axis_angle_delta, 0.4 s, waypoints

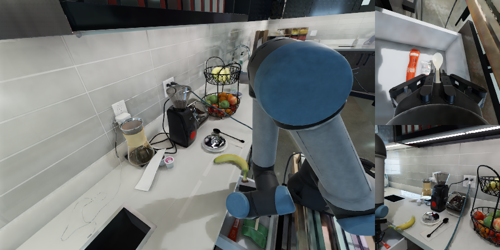R 155 81 -116, -31 -53 -79, -94 6 32, 10. Camera 228 529 607, 43 -72 -55, -88 -47 -7

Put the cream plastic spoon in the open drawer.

position: -0.4 -0.7 -1.3; rotation: -0.40 0.91 0.10 0.1; gripper: 2.1
